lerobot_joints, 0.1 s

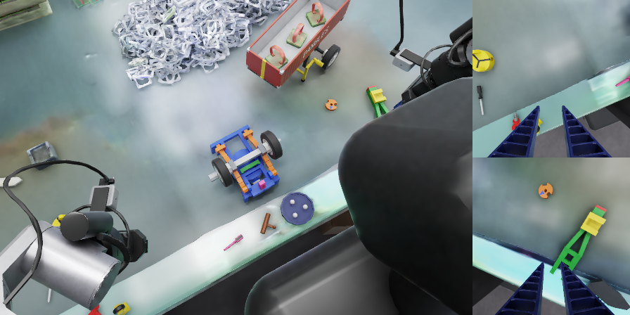R joints 9 -87 6 -105 -97 55 -102, 286 -405 111, 23 28 -93, 30 -93 -21, 25. L joints -32 103 -43 -136 76 54 60, 283 300 173, 24 -11 -97, -42 -91 0, 34. Camera 92 151 918, 31 -17 -94, -48 -88 0
{"right_j1.pos": 9.1, "right_j2.pos": -86.7, "right_j3.pos": 5.5, "right_j4.pos": -104.9, "right_j5.pos": -96.9, "right_j6.pos": 54.5, "right_j7.pos": -101.8, "right_grip.pos": 25, "left_j1.pos": -32.2, "left_j2.pos": 103.2, "left_j3.pos": -43.0, "left_j4.pos": -135.8, "left_j5.pos": 75.9, "left_j6.pos": 54.1, "left_j7.pos": 59.7, "left_grip.pos": 33}

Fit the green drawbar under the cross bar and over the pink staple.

{"right_j1.pos": 14.2, "right_j2.pos": -89.3, "right_j3.pos": 3.2, "right_j4.pos": -107.2, "right_j5.pos": -93.7, "right_j6.pos": 51.4, "right_j7.pos": -102.8, "right_grip.pos": 25, "left_j1.pos": -32.2, "left_j2.pos": 103.2, "left_j3.pos": -43.0, "left_j4.pos": -135.8, "left_j5.pos": 75.9, "left_j6.pos": 54.1, "left_j7.pos": 59.7, "left_grip.pos": 33}
